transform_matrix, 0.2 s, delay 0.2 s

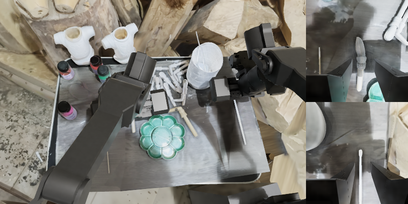R 327 -271 29, 14 -2 -99, -12 -99 1, 24. L 347 32 33, 22 -1 -97, -5 -100 0, 33. Camera 148 27 671, 31 -9 -95, -24 -97 1
right matrix: 0.982 -0.122 0.141 0.327 -0.120 -0.993 -0.022 -0.271 0.143 0.005 -0.990 0.029; gripper: 0.024
left matrix: 0.973 -0.053 0.224 0.347 -0.051 -0.999 -0.014 0.032 0.224 0.002 -0.975 0.033; gripper: 0.033

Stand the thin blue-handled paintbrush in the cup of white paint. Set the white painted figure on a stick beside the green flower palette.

right matrix: 0.985 -0.120 0.126 0.327 -0.119 -0.993 -0.018 -0.270 0.127 0.003 -0.992 0.021
left matrix: 0.973 -0.058 0.223 0.347 -0.056 -0.998 -0.014 0.033 0.224 0.001 -0.975 0.026
